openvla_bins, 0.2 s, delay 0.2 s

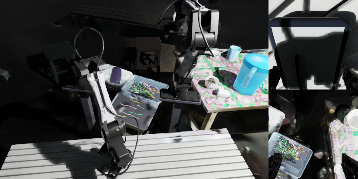R 233 -299 1041, 0 36 93, 100 2 0, 92. L -82 324 822, -1 73 68, -87 -34 35, 92. Camera 1229, 0 -74 -67

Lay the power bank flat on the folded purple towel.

128 128 128 128 128 128 250 128 128 128 128 128 128 250
